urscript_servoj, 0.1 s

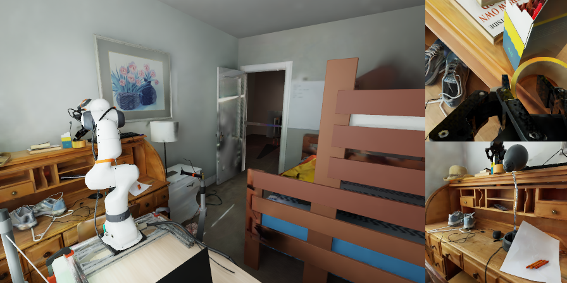R joints -14 14 2 -87 42 114 101, 723 -5 658, 38 56 -74, 81 -59 -3, 38. Camera -1081 362 971, 68 -70 -21, -72 -70 0
servoj([-0.2358, 0.2526, 0.0374, -1.5124, 0.7351, 1.9935, 1.7579])
rq_move(145)

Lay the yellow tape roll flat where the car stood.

servoj([-0.2367, 0.2213, 0.0479, -1.6080, 0.7924, 2.0697, 1.6826])
rq_move(146)
